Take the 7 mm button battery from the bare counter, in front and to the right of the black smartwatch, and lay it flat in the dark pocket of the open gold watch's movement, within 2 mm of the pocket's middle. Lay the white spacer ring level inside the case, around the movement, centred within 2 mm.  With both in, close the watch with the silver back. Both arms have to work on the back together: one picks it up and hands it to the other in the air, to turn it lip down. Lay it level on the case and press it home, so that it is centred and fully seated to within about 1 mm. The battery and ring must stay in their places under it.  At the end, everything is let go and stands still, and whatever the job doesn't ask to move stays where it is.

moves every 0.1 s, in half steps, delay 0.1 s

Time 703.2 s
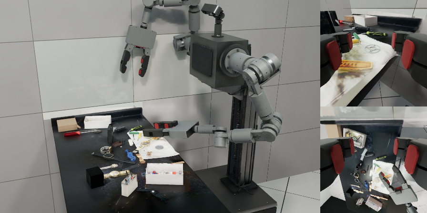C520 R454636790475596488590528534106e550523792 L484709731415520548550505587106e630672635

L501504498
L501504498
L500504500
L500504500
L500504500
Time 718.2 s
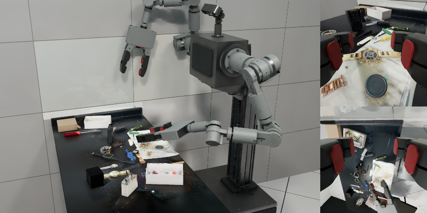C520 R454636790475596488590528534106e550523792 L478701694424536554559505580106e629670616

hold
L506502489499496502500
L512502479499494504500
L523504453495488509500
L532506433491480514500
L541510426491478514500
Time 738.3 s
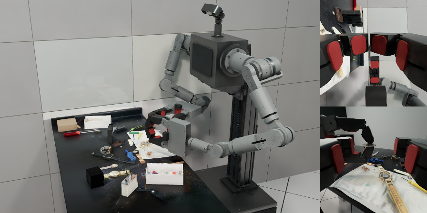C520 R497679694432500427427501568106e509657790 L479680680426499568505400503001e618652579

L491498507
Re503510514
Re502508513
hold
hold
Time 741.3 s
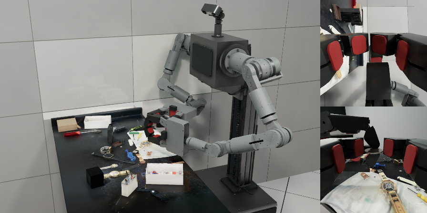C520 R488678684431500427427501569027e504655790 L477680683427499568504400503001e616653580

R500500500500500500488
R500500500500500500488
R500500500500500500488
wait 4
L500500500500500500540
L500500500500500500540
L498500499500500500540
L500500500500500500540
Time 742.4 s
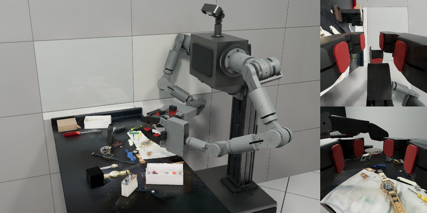C520 R488678684432500427427501568024e504655790 L477681682426499568504400504043e616653580

L502500501500500500540
L499500502500500500531
L500500500500500500536
L500500500500500500506
hold
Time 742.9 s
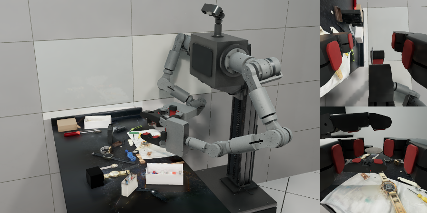C520 R488678684432500427427501568024e504655790 L477681682426499568504400504106e617653580

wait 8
L510500491
L519500481
L541500464
L559500449
L569500438
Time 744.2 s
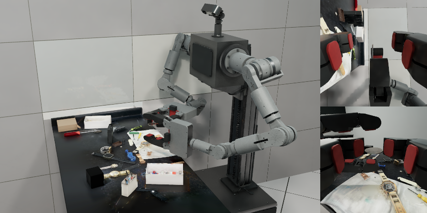C520 R488678684432500427427501568024e504655790 L483681676426500568504400504106e621649577

Re503508510 L573496433
Re504508512 L574486435
L573478437
L562476446
L550476456
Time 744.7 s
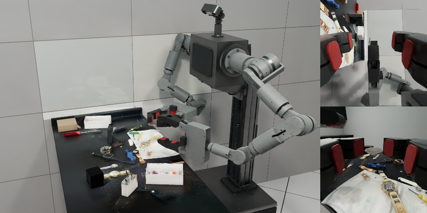C520 R489678684432500427427501568024e505656791 L502677659426500568504400504106e632633567

L534484472
L521492484
L509496493
hold
hold
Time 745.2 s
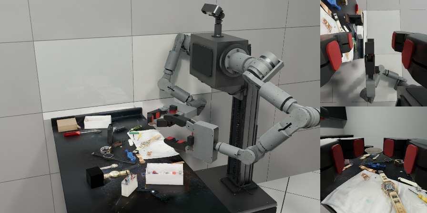C520 R489677684432500427427501568024e505656791 L508674653426500568504400504106e635624564

hold
R496506505500502500490
R491514507502504501490
R485532514503508499490
R478544520503512497490
R475554523504514495490
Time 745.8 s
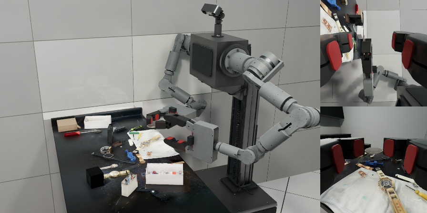C520 R485684687428502431431500572023e508658792 L508674653426500568504400504106e635624564

R472558526504514495490
R475560523501512496490
R478560520501510498490
R487554512503506499490
R494548506
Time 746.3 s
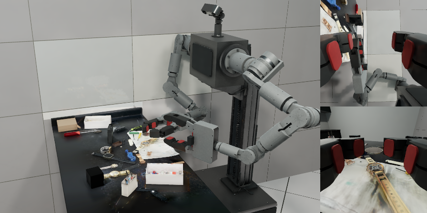C520 R479698692421505438438500579023e514662794 L508674653426500568504400504106e635624564

R496532505e516514514
R499520502e512510513
R500510500
hold
hold
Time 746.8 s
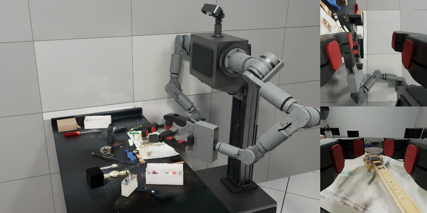C520 R479704693421506439439500579023e517665796 L508674653426500568504400504106e635624564

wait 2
R500504500
R500510500
R501512498
R501512498
R501510498
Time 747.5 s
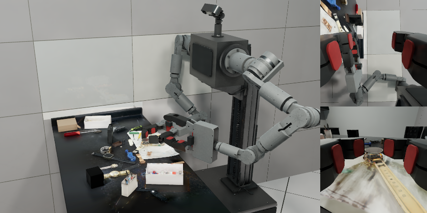C520 R479706693421506439439500579023e518665796 L508674653426500568504400504106e635624564

R500508500
R500504500
hold
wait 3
R500500500500500500540
R500500500500500500540
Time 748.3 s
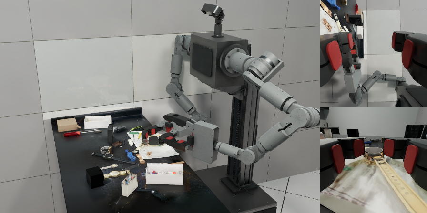C520 R479708693421506439439500579023e519665796 L508674653426500568504400504106e635624564

R500500500500500500540
R500500500500500500540
R500500500500500500540
R500500500500500500520
R500500500500500500505
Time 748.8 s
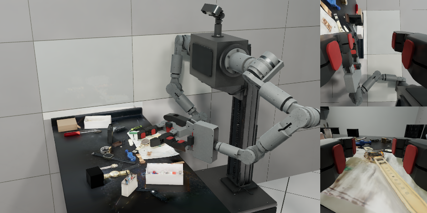C520 R479708693421506439439500579105e519665796 L508674653426500568504400504106e635624564

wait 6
R500498500
R500496500
R498488499
R500482500
R500478500
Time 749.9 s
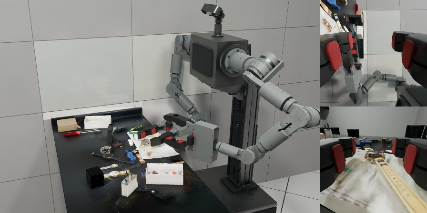C520 R479706692421506439439501579106e519665796 L508674653426500568504400504106e635624564

R500476500
R500482500
R497486501
R499492502
hold
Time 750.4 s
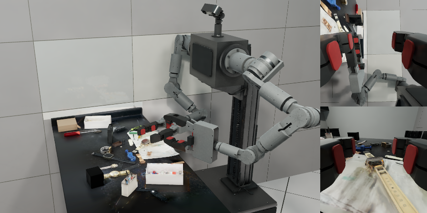C520 R479701692421506439439501579106e516664795 L508674653426500568504400504106e635624564

hold
hold
R504498495499500496500
R508496490501502490500
R516490478503502480500
R524484468503502469500
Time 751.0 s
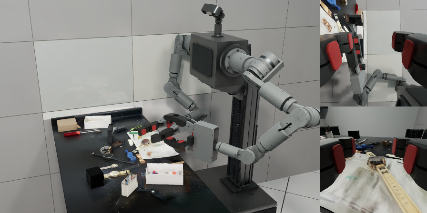C520 R480701691421511439439503579106e515663795 L508674653426500568504400504106e635624564

R530486464503504467500
R531490462504504470500
R527500467502502482500
R522510474501500492500e526508492
R516510485e523510502
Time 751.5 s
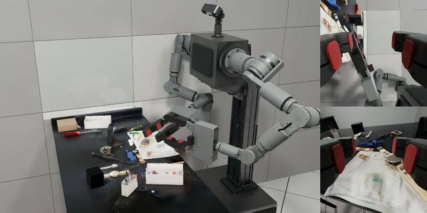C520 R488698682425530442443515581106e516660788 L508674653426500568504400504106e635624564

R512508491
R504504495
hold
hold
hold
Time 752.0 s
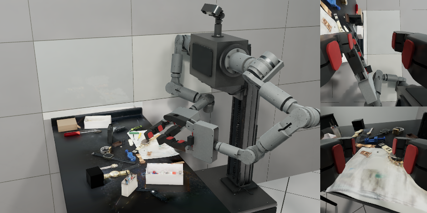C520 R489700681425531442443515581106e519662788 L508674653426500568504400504106e635624564

R500502500
R500506500
R500506500
R500506500
R500508500
R500508500e510510512
R500506500e510510512
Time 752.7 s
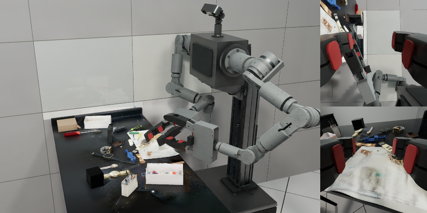C520 R489702680425531442443516581106e519662788 L508674653426500568504400504106e635624564

R501506498
R498506499
R500506500
R500508500
R500508500
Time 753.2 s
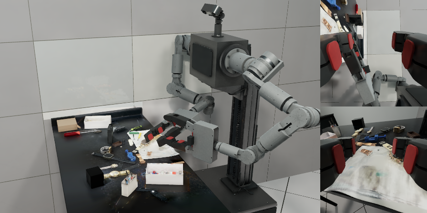C520 R489703680425531441443515581106e521663790 L508674653426500568504400504106e635624564

R500506500e509508510
R500508500e510510512
R500508500
R500508500
R500504500
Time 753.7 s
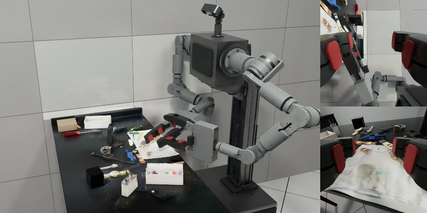C520 R489704679425531441443515581106e522664791 L508674653426500568504400504106e635624564

R500504500
R500506500
R500506500
R500506500
R500508500
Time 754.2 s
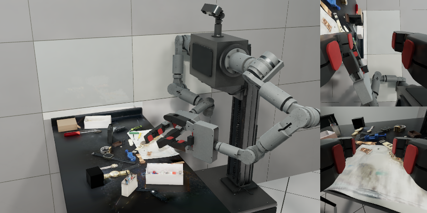C520 R489704679425530441443514581106e522664791 L508674653426500568504400504106e635624564

R500508500e508506507
R502508501e507506509
R501510503
R499510502
R502510501
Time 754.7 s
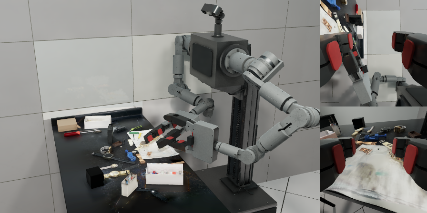C520 R489705679425530441442513581106e523665792 L508674653426500568504400504106e635624564

R500500500500500500500
R500500500
R502506501
R500504500
R499496502
R501488503
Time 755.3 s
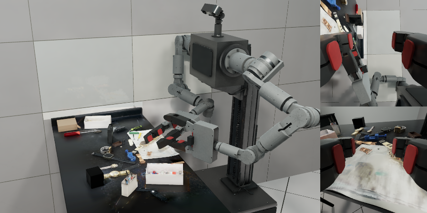C520 R489705679425530441442512580106e523665792 L508674653426500568504400504106e635624564

R500472500499500504500
R499454497499500510500
R499452496495498515500
R499454496494498517500
R499470497498500512500
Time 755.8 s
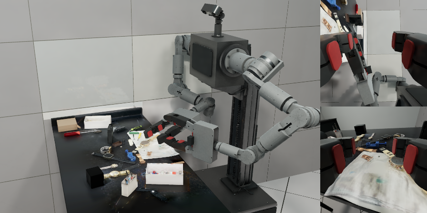C520 R489697679423523440441511580106e523665791 L508674653426500568504400504106e635624564

R499482497497500508500
R501490498e507506509
Re506506508
hold
hold
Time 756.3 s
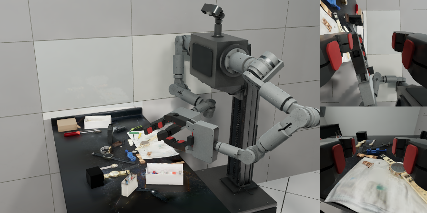C520 R489692678422518440440509580106e524665791 L508674653426500568504400504106e635624564

hold
hold
hold
hold
hold
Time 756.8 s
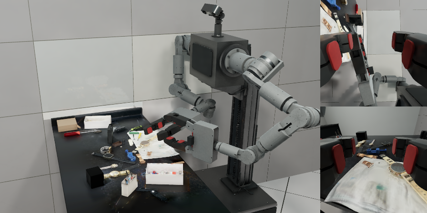C520 R489692678422518440440509580106e524665791 L508674653426500568504400504106e635624564

hold
hold
hold
hold
hold
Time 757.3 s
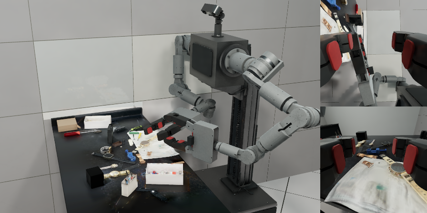C520 R489692678422518440440509580106e524665791 L508674653426500568504400504106e635624564

hold
hold
hold
hold
hold
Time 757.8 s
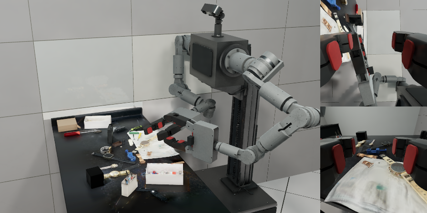C520 R489692678422518440440509580106e524665791 L508674653426500568504400504106e635624564

done
